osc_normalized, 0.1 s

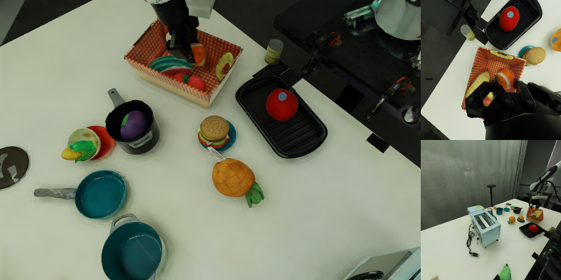R 495 -269 153, -21 16 -96, 81 58 -8, 42. Camera 791 121 650, -30 -34 -89, -74 67 0

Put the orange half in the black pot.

[0.091, 0.009, 0.022, 0.000, -0.030, 0.065, 0.97]
